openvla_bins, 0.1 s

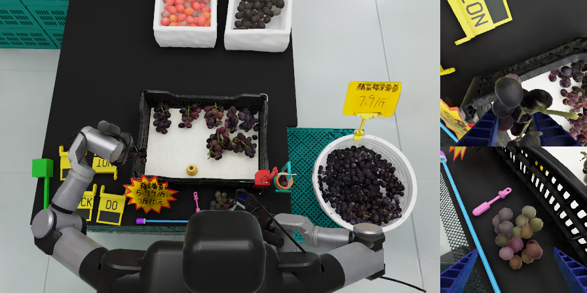R 41 247 1308, -65 -17 74, 49 -83 25, 102. L -346 18 1250, 1 8 100, 32 -94 7, 41. Camera 1394, 2 -29 -96

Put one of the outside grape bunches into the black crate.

128 128 128 128 128 128 254 142 121 138 126 125 133 94
